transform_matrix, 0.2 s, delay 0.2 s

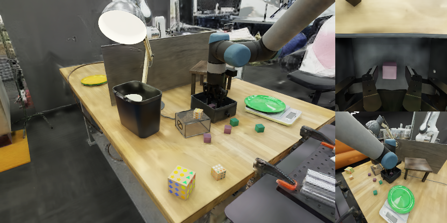R 668 -113 41, -1 0 -100, -99 13 1, 49. Camera 136 555 466, 69 -53 -48, -62 -79 -2
matrix: -0.130 -0.992 -0.008 0.668 -0.992 0.130 -0.002 -0.113 0.003 0.007 -1.000 0.041; gripper: 0.049

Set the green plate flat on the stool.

matrix: -0.245 -0.969 0.032 0.653 -0.969 0.244 -0.041 -0.126 0.032 -0.041 -0.999 0.101; gripper: 0.042
